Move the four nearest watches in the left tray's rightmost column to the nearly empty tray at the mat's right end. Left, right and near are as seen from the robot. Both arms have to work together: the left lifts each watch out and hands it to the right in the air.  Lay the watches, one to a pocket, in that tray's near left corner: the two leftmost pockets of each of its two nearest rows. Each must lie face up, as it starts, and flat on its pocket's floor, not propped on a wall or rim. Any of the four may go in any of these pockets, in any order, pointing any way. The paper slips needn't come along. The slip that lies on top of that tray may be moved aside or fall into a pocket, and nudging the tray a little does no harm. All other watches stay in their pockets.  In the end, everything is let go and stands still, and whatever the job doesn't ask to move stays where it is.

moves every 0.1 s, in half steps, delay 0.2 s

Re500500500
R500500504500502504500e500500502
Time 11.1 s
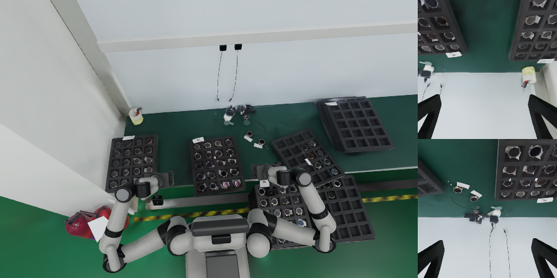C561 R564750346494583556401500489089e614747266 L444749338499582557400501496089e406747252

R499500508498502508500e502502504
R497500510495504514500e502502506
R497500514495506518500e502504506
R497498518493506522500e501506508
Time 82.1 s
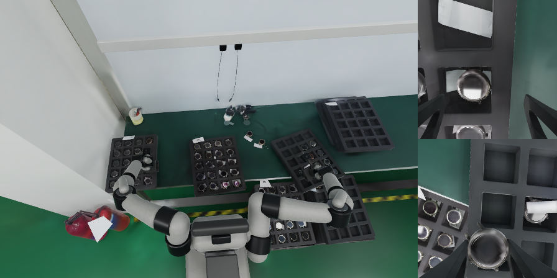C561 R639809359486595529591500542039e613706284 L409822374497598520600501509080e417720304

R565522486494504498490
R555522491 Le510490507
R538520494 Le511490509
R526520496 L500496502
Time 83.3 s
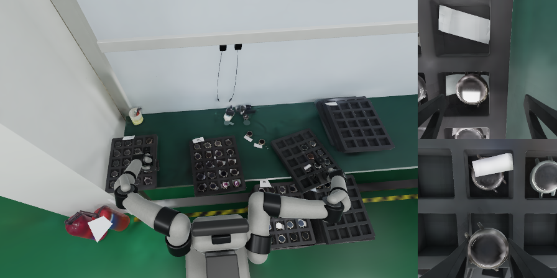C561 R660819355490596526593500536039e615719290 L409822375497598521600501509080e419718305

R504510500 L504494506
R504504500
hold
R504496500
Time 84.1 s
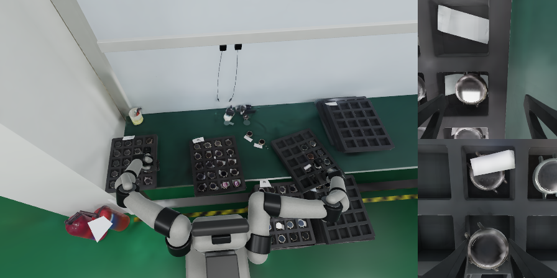C561 R660821355490596526593500536039e615721290 L409821376497598521600501509080e420717306

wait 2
R500502502500494500490 L500508504
R500504504500490500490 L499516508
R500508504500492500490 L501522508
R496514502500494502490 L504528500
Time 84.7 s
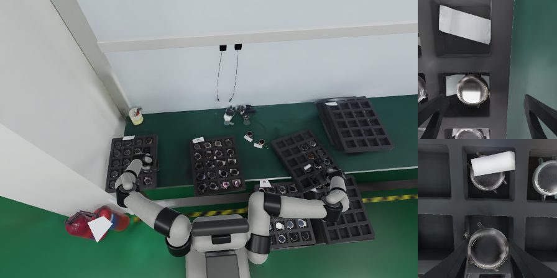C561 R661821356489596526592500539039e615721290 L409822376497598521600501510080e420718307

R496514500 L504524502
R498512500 L502520504
R498510502 L502518504
R498512502 L502518502
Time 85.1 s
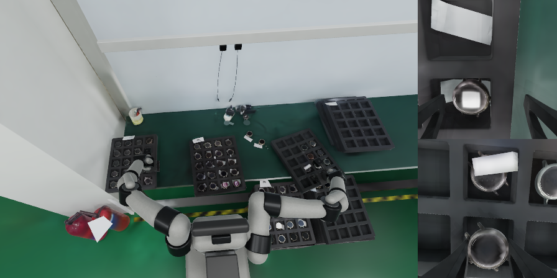C561 R661822356488596525591500542039e615723291 L409827376497598521600501509080e421721309

R498512500 L504516502e511506513
R498514500 L506514502e513506513
R498512502 L508512501
R498510502 L508508504
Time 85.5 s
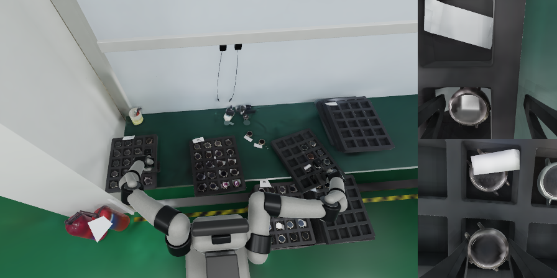C561 R661824356488596525591500542039e615724291 L409830376497598521600501510080e422722310

R498510500 L512504501501500492500
R498508500 L514500499501500486500
R498506500500500500514 L516498497501500480500
R500504502502500500505 L518498495500500476500
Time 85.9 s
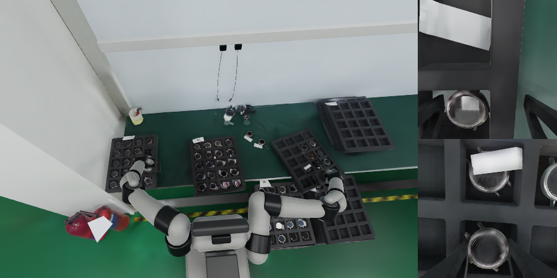C561 R661826356488596525591501542039e615726292 L409830377499598522600499509080e423723310

L518496495500500476500
L516496495499502478500
R498494500 L510492495500502476500
R498484500 L510488495500500474500
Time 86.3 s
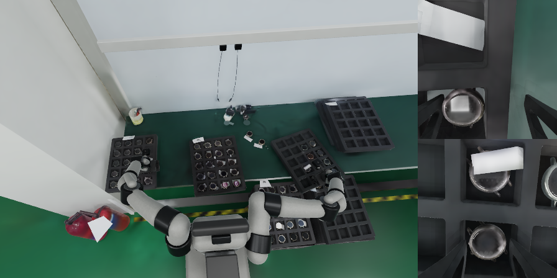C561 R661826356487596525590501543043e615726292 L410829377512596523598485510081e422722309

R500462500 L510484497502500472500
R502450500 L510482501502500476500
R504456500 L512486503501500482500
R502480496 L514490501501502486500
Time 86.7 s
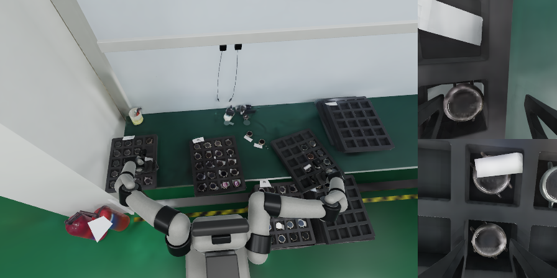C561 R660822357487596526590500543043e615724291 L410826376528593524595469509081e421722308

R495500492 L516488501501502486500
R493506492 L518488501499500490500
R492506494 L522488503
R492506494 L524490502498500500500
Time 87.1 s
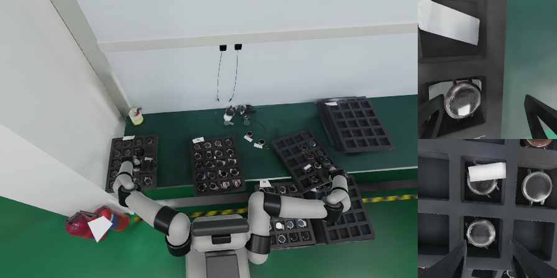C561 R662817358489596527590498543043e615720290 L410824376534590525592462509081e420721308

R492506494 L528492504500502504500
R494504496 L530496502507500508500
R496502498 L530498500513496509500
L507502490515494511484
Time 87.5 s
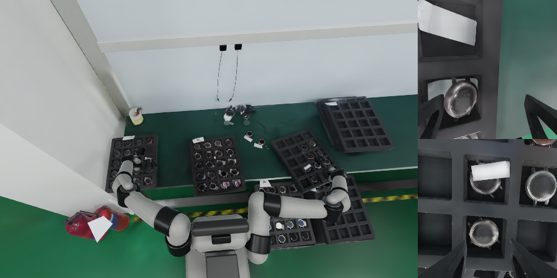C561 R661818357488596527590499543043e615720290 L412822377531591526593465510081e420719306

L481502487513494511484
L483504487509496511492
L488502495507496508500
L488502493510496507488
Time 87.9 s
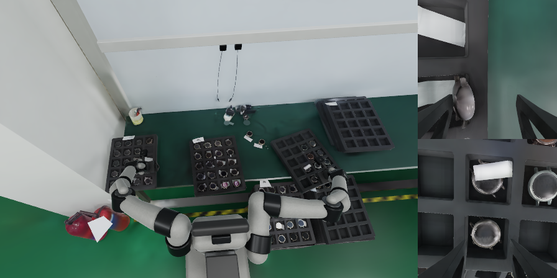C561 R661818357488596526590500543043e615720290 L414823376525590535595470509064e417717302

L483502491513494509488
L483504487511494509493
L489502489506496504500
L493502492
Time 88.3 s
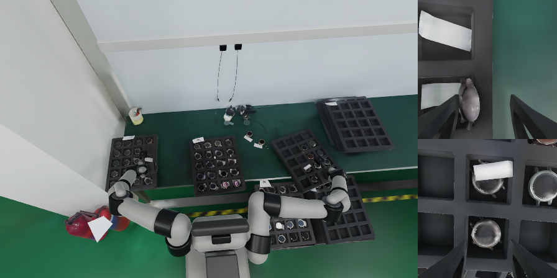C561 R661818357488596526590500543043e615720290 L413822376519587545597475508051e415716298

L494504494
L496504494
L496504494
L496504494
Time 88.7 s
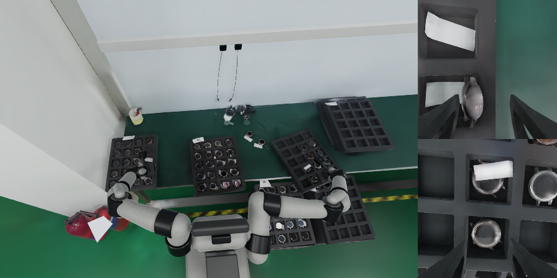C561 R661818357488596526590500543043e615720290 L412822376517587547597476509051e414716297

L498504496
hold
hold
hold
hold
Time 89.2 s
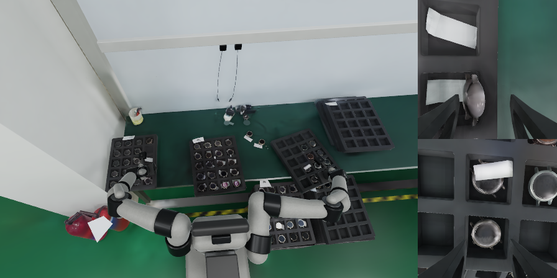C561 R661818357488596526590500543043e615720290 L412823375517587546597476509051e414716297

R486488501502496500515 L494500498500500500496
R472478500504494502515 L490500497
R456470505508490502508 L486502497500500500484
R449460517512486501500 L486504499500500500487
R439464518512484503500 L482504499500500500482
